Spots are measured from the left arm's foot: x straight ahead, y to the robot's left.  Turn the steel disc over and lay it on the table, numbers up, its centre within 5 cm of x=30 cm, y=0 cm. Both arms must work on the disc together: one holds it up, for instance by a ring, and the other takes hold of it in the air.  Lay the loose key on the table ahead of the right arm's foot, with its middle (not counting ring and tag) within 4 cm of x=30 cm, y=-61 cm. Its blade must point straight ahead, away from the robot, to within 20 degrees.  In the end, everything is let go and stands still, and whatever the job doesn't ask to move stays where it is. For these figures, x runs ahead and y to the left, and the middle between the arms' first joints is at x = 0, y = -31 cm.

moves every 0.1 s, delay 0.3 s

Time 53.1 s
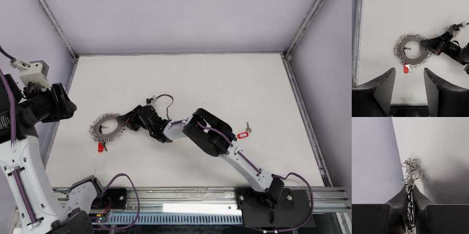C561 R433705364421530553525595484017 L413638335505562578599488503046

R503497498500500500509
R514498496499500499513
R524498493498500497508
R534498491497500496505
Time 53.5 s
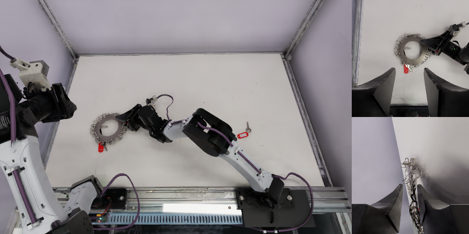C561 R433705364420530553525595484031 L413638335505562578599488503046

R540498492496501494500
R543497495496501494500
R544496496497501493500
R544487494501500492500
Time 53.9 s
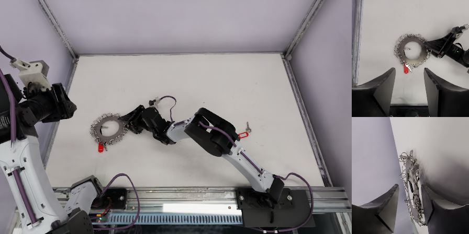C561 R439706360421533551527595482037 L413638335505562578599488503046

R544478493505498491500
R545463491510495490500
R545450492515493489500
R542451493515493489500
